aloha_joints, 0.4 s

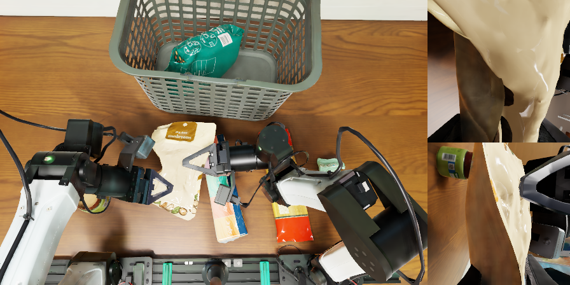R joints 31 102 30 67 -63 -102, 231 61 163, -7 100 -5, -15 4 99, 30. L joints -3 68 46 -64 48 10, 180 120 155, 3 -73 -68, -25 -66 71, 53. Camera 61 29 788, 33 -4 -94, -2 -100 3
[-0.054, 1.193, 0.800, -1.123, 0.840, 0.175, 0.49, 0.540, 1.775, 0.518, 1.171, -1.103, -1.779, 0.28]

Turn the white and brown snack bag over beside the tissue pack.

[-0.054, 1.189, 0.792, -1.114, 0.849, 0.164, 0.77, 0.539, 1.772, 0.521, 1.168, -1.091, -1.782, 0.00]
